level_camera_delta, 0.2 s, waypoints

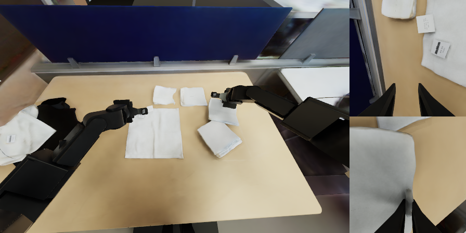R 309 523 414, 10 87 48, 20 -49 85, 9. L -218 465 321, -3 67 74, 4 74 -67, 32. Base. Camera 593, 1 87 50, 100 -2 0

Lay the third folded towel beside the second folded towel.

R522507520506501497491 L500500500500500500501
